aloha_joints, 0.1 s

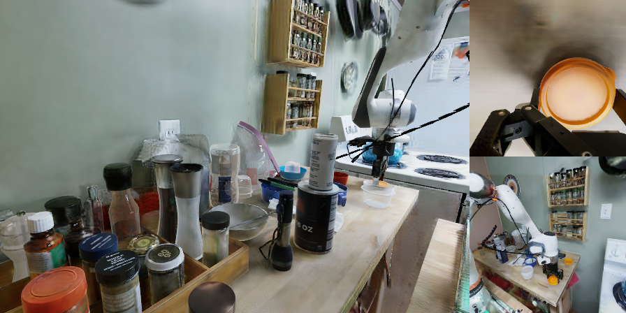R joints -5 21 -34 -141 30 156 111, 345 -323 15, -1 -1 -100, 6 -100 1, 78. Camera 110 721 313, 68 -70 -22, -72 -70 2
[-0.084, 0.362, -0.588, -2.459, 0.529, 2.718, 1.941, 0.89]

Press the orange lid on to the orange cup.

[-0.082, 0.344, -0.583, -2.398, 0.454, 2.654, 1.852, 0.62]
